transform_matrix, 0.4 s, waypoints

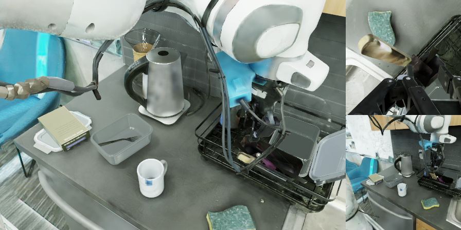R 484 -266 261, 2 5 -100, 81 59 4, 42. Camera 14 -340 695, 64 38 -66, 51 -86 0
matrix: -0.587 0.809 0.019 0.484 0.809 0.586 0.050 -0.266 0.029 0.045 -0.999 0.261; gripper: 0.042

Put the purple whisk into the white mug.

matrix: -0.698 0.713 -0.056 0.498 0.714 0.700 0.010 -0.311 0.046 -0.033 -0.998 0.231; gripper: 0.041
